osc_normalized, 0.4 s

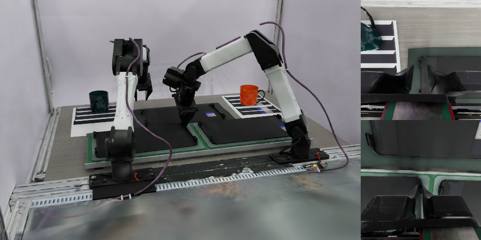R 285 36 56, 54 1 -84, 4 -100 2, 10. L 553 172 86, 63 -1 -77, 0 -100 2, 38. Camera -914 343 565, 90 -22 -38, -24 -97 0

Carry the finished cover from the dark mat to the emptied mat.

[0.003, -0.008, 0.351, 0.028, 0.031, -0.016, 1.00, -0.025, 0.007, -0.202, 0.026, 0.118, 0.001, 0.15]
